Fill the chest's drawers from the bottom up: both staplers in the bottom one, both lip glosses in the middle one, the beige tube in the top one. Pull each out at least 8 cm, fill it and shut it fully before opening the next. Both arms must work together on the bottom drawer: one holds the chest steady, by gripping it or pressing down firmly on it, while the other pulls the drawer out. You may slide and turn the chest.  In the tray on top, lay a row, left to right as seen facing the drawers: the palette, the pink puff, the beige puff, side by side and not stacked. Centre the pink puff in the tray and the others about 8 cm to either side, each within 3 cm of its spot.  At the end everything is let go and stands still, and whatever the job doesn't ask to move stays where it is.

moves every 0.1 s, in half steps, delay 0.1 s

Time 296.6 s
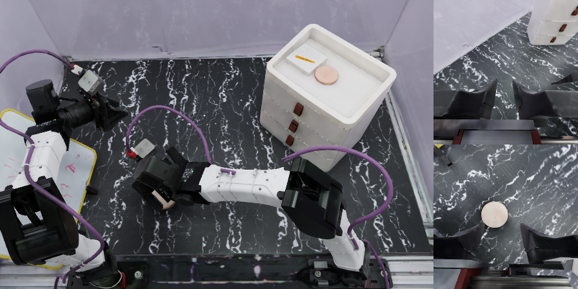C559 R461718351459572556569485570090 L433685394571526565568498426040

R470520505507504505500
R471518507507504505500
R471516507507504505500
R468518505507504505500
R467522501505504505500
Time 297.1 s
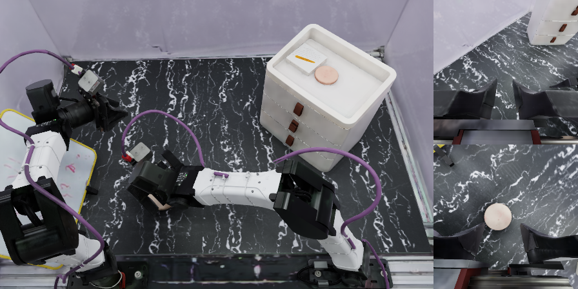C559 R458721350459572556570485570090 L433685394571526565568498426040

R472522502505504505500
R477518505505504505500
R479512509507504505500
R481510508507504505500
R481508508507504505500
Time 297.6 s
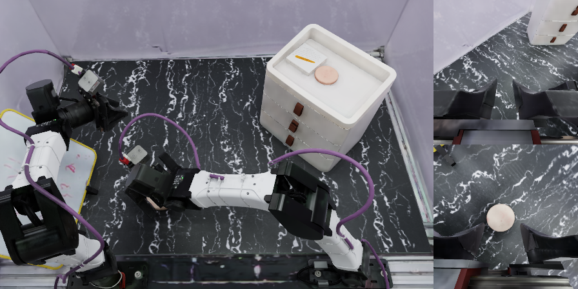C559 R456722349459572556570485570090 L433685394571526565568498426040

R481510508507504505500
R485510507505504503500
R489506507
R495500505
R497496503
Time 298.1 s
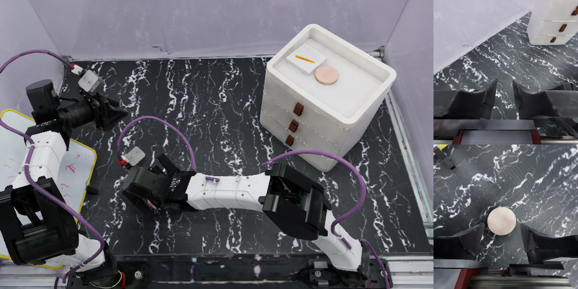C559 R454724350459570559571484569090 L433685394571526565568498426040

hold
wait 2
R502510498
R502522498
R503534495
R505546495
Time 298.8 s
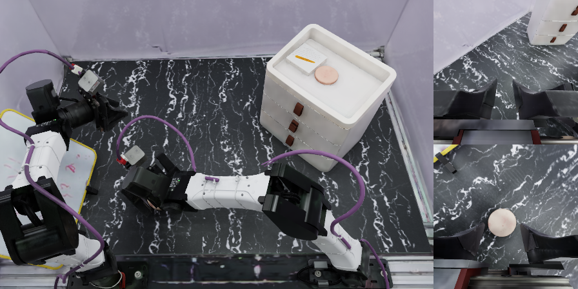C559 R453723351458569559572485568090 L433685394571526565568498426040

R509554494
R517562492498498492500
R524558497498498492500
R527550500498498492500
R527542502495498495500
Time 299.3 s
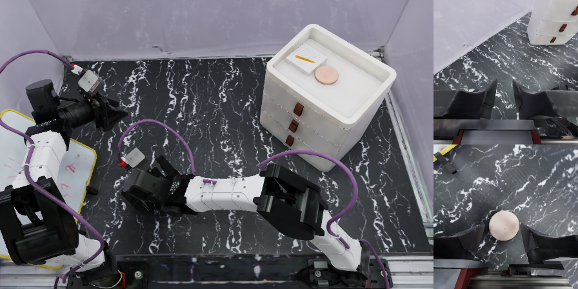C559 R452727351457568560572486568090 L433685394571526565568498426040

R526536504493498497500
R523538501488498503500
R522540499483498506500
R520536500480498511500
R516530498480496513500
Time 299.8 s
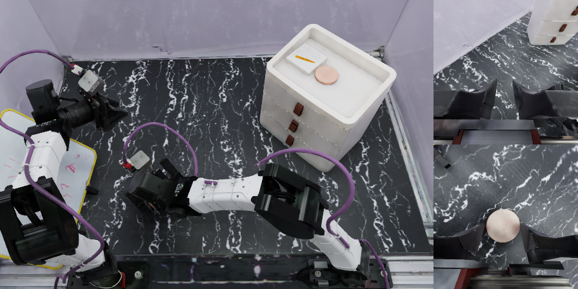C559 R453732351456568558572489568090 L433685394571526565568498426040

R513518493484496510500
R512512491487496507500
R516510488490496500500
R518508488492496500500
R518508490493496497491
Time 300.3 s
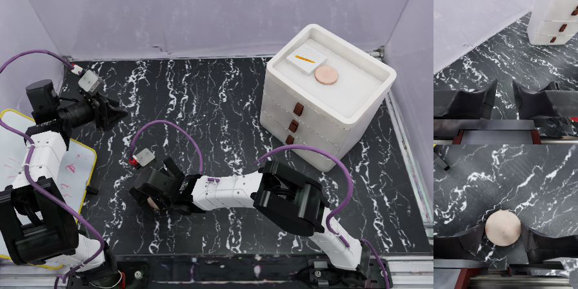C559 R453734352452568555573496568090 L433685394571526565568498426040

R518508490493496497491
R519508492493496497493
R519506494495498495500
R515506495497498495500
R510506498
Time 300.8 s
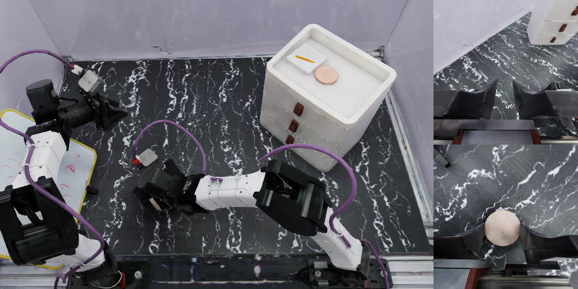C559 R454734351451569553572499569082 L433685394571526565568498426040

R507496496
R507486496
R507466496
R503446497
R500428500
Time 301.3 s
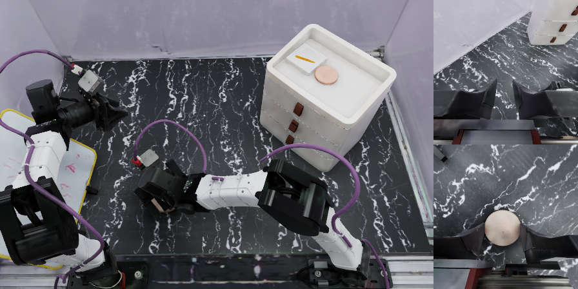C559 R457734350453572551572498570082 L433685394571526565568498426040

R491408504504500507500
R479404507507500511500
R472406510507500513500
R472426510507500513500
R474446510507500511500
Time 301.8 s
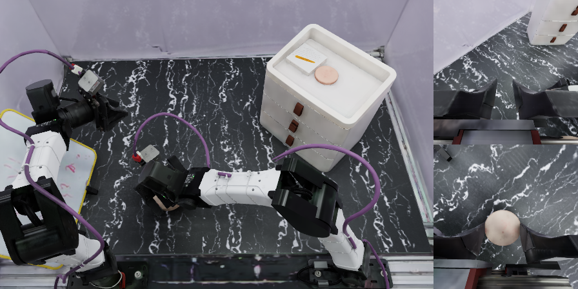C559 R459726349455574550572497570082 L433685394571526565568498426040

R476458510506500509500
R474458510507500511500
R472456510507500513500
R470456511507500513500
R470458511507500513500
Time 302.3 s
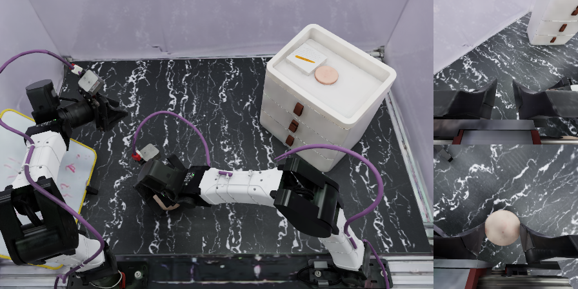C559 R459725349455574550572496570082 L433685394571526565568498426040

R477468509506500509500
R489482505503500505500
R497494503
R498496502
R498496502
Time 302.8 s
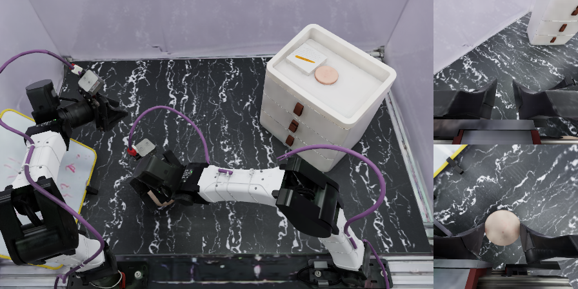C559 R456721350452572551572498570082 L433685394571526565568498426040

hold
R510490506
R523482509
R545468517
R568462522
R598460527496502493500
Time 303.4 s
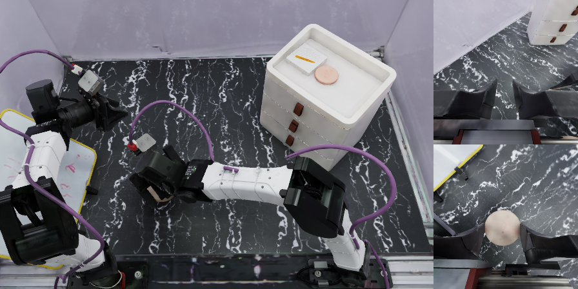C559 R456716351450569552572499570082 L433685394571526565568498426040

R615462527493500489500
R627464525491498486500
R634466521488496484500
R637470518486494483500
R636474514485492481500
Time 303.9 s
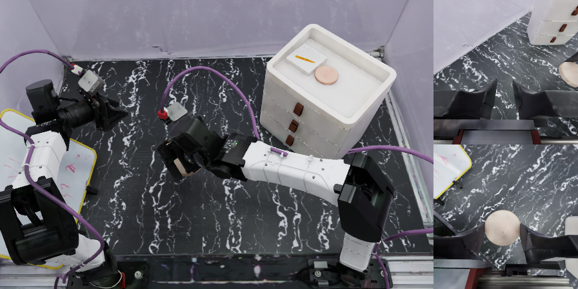C559 R476695362449564557575500566082 L433685394571526565568498426040

R636478512483492479500
R633480509481490478500
R629478508481490480500
R623466509482490482500
R615450511483488487500
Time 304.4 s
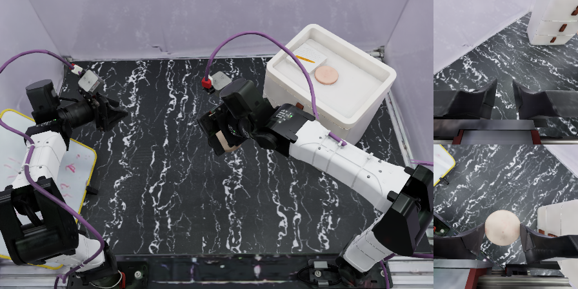C559 R502681370454567558577497564082 L433685394571526565568498426040

R613442511483488489500
R613444511483488489500
R612452508481486490500
R612456506479486490500
R608462508477484491500
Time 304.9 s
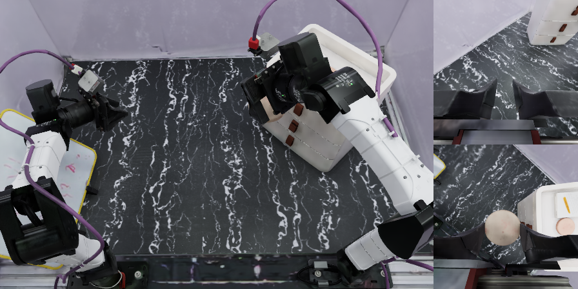C559 R526661378456566561578495562082 L433685394571526565568498426040

R592486510474484494500
R576516510470482494500
R565536506468482495500
R541540499470482496500
R542536505476484501500
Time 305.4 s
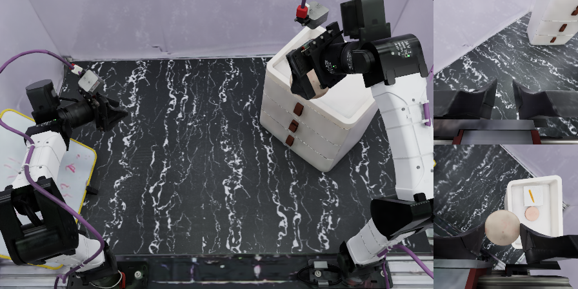C559 R546650383458568561578492562082 L433685394571526565568498426040

R547538510478484503500
R560538519479486505500
R548538522479488505500
R544548521479486507500
R543554519480484511500
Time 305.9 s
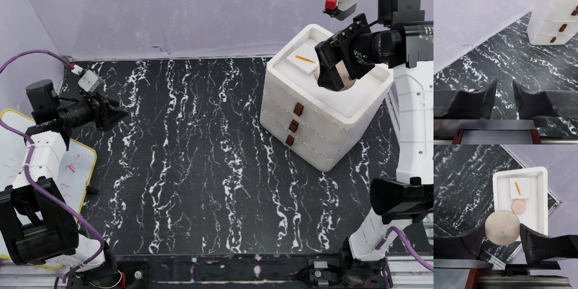C559 R562649387460570559577491563082 L433685394571526565568498426040

R550556520482486512500
R539550520484488512500
R527550519484486512500
R514548515487486513500
R514548515487486513500
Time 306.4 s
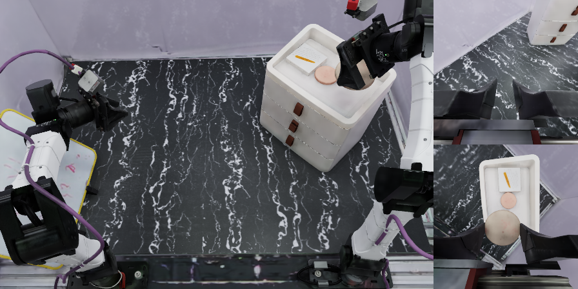C559 R573653390459571558576491565082 L433685394571526565568498426040

R515548513485490514500
R511552514483490514500
R501552512481490515500
R498550511483492514500
R495544507483492516500
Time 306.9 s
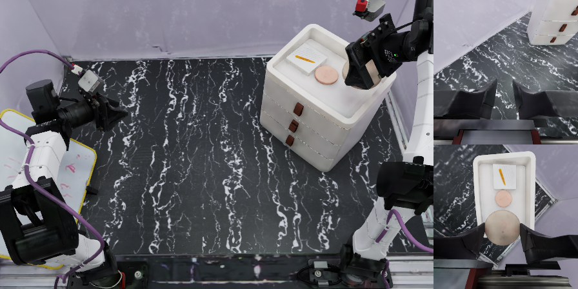C559 R578654392458570557574490566082 L433685394571526565568498426040

R497544507483492516500
R502546508483494516500
R500548510483494516500
R496548509481494517500
R490546508481492517500
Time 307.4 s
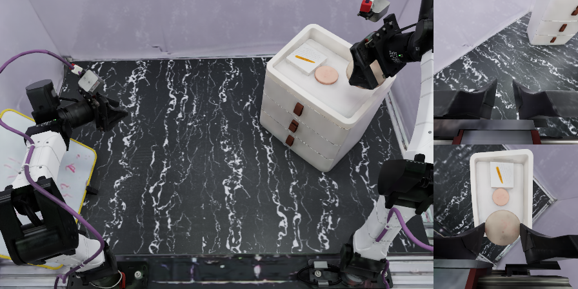C559 R581655393458570558574489566082 L433685394571526565568498426040

R487546507481492517500
R487542505481494517500
R486538501483494516500
R486536501483496516500
R488534501485496514500
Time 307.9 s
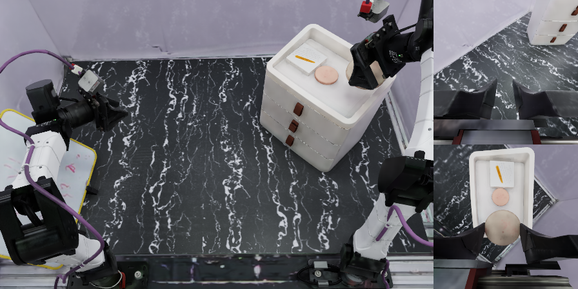C559 R581657394456570556573492568082 L433685394571526565568498426040

R489528498488496511500
R491516496492498508500
R495508495495500503500
R497504497
R500504498
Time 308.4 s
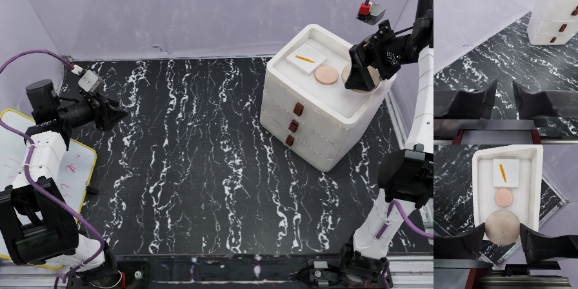C559 R579660394451571551572499569082 L433685394571526565568498426040

hold
hold
hold
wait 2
R501512504
R499524506
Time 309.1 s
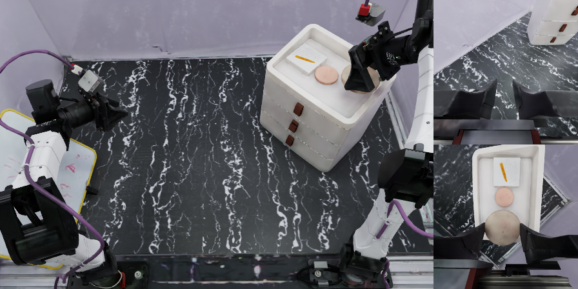C559 R579661394451571550572501569082 L433685394571526565568498426040

R498534509
R498522511507500496500
R496502511513500495500
R498494509517500494500
R497494507515500495500
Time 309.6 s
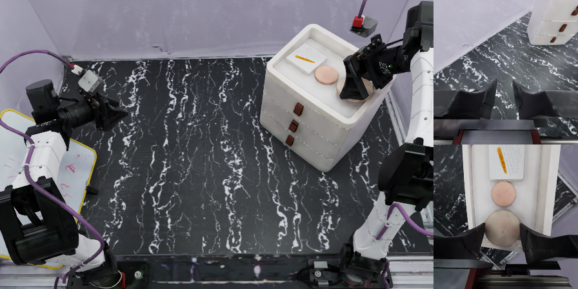C559 R579671394450573546572506569082 L433685394571526565568498426040

R499494504513500495500
R499486506513500495500
R499490504511500495500
R498494502509500496500
R498498500509500496500
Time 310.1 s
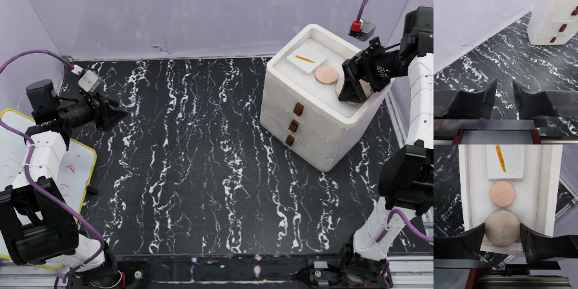C559 R579673395450572548572504569082 L433685394571526565568498426040

R498500500507500496500
hold
hold
hold
hold
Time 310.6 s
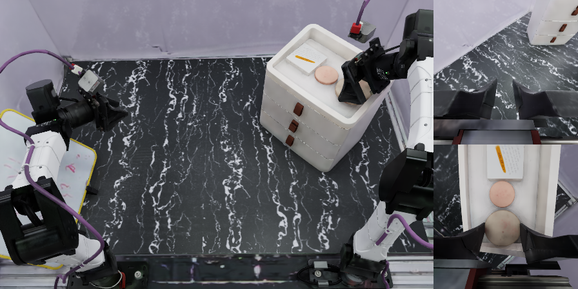C559 R579673395451571550572501569082 L433685394571526565568498426040

R498498498502500498509
R500498498500502498509
R500498498500502498507
R502496500
R504496499
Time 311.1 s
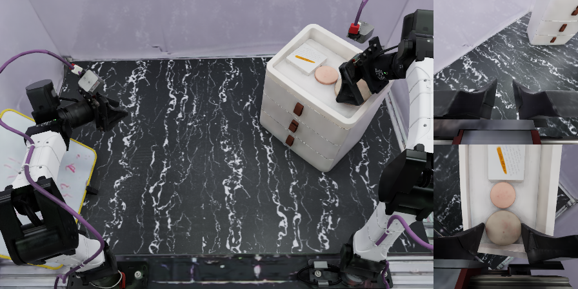C559 R578674395451571550572500570090 L433685394571526565568498426040

R504496499
R504496499
R504496499
R502496500
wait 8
R500482500503500503500
R500468500506498507500
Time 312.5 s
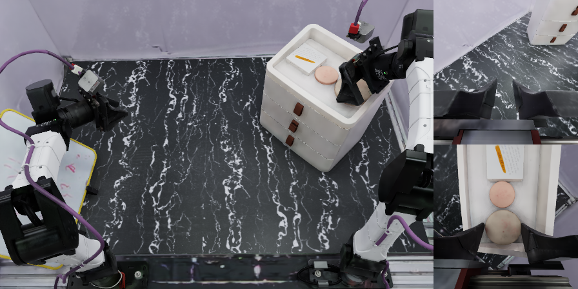C559 R579673395452572550573500569090 L433685394571526565568498426040

R502440500513498511500
R502420498518498518500
R506410490522496524500
R505406485520494526500
R500418484518492525500
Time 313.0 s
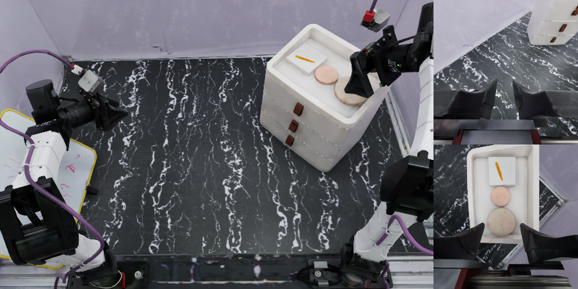C559 R581662394451566557575498566090 L433685394571526565568498426040

R495434487515490523500
R488470494508488519500
R488494501501488514500
R487504507502488510500
R490504512504490507500
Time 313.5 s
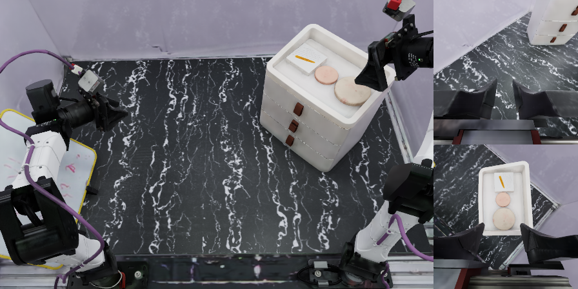C559 R583651390447558562575499566090 L433685394571526565568498426040

R493506514504490507500
R493506514504490507500
R495506513503492505500
R498506511503494503500
R499502506
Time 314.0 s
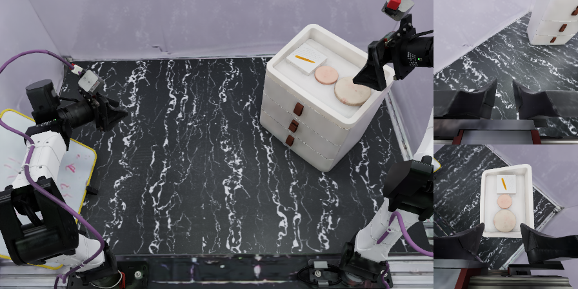C559 R581651391443556560573501568090 L433685394571526565568498426040

hold
hold
hold
hold
hold
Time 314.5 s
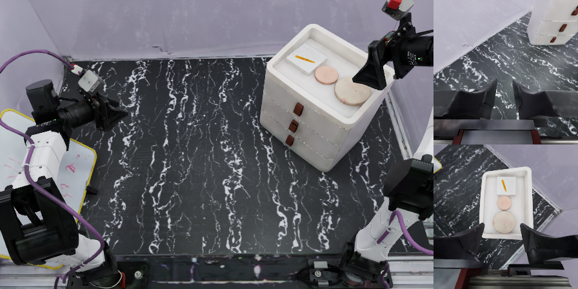C559 R581651392442555560572500570090 L433685394571526565568498426040

R502504498
hold
hold
hold
hold
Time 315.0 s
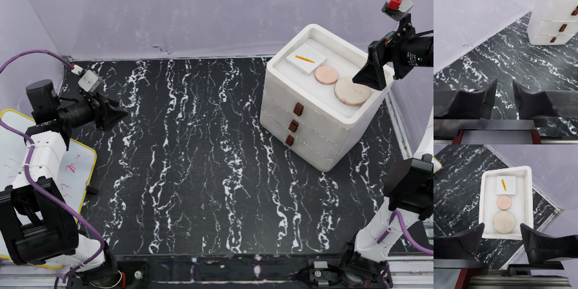C559 R581652392442555560572500570090 L433685394571526565568498426040

hold
hold
hold
hold
hold
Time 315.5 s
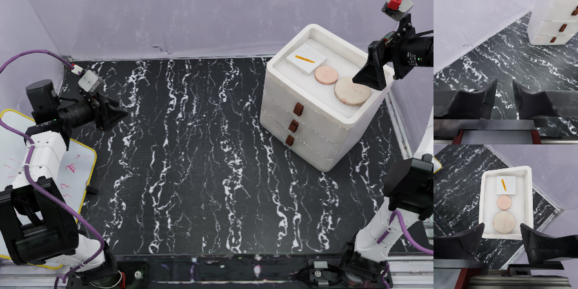C559 R581652392442555560572501570090 L433685394571526565568498426040

hold
hold
hold
hold
hold
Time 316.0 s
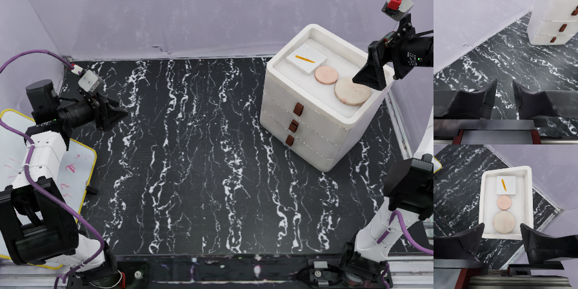C559 R581652392442555560572501570090 L433685394571526565568498426040

done
